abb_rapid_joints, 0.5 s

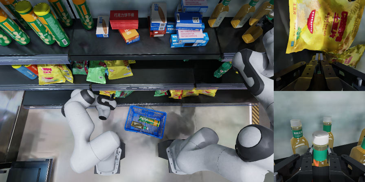R joints 43 -21 -72 -122 -21 189 -45, 596 -608 578, 91 -31 -26, -32 -95 -1, 24. L joints 34 93 -15 -92 -145 128 61, 537 288 -331, 84 -17 -52, 51 -8 86, 1. Camera 0 45 1150, 36 0 -93, -1 -100 0
T_ROB_R: MoveAbsJ [43.3,-20.7,-72.2,-122.0,-21.3,188.6,-45.0], vmax, fine, tool0;
T_ROB_R: g_MoveTo 24.5;
T_ROB_L: MoveAbsJ [33.7,92.6,-15.3,-92.0,-145.0,127.6,61.5], vmax, fine, tool0;
T_ROB_L: g_MoveTo 1.4;

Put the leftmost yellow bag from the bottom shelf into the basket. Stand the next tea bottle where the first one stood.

T_ROB_R: MoveAbsJ [43.3,-20.8,-72.2,-122.0,-21.3,188.5,-45.0], vmax, fine, tool0;
T_ROB_R: g_MoveTo 5.1;
T_ROB_L: MoveAbsJ [33.4,91.6,-15.4,-93.7,-145.1,126.3,61.1], vmax, fine, tool0;
T_ROB_L: g_MoveTo 0.0;
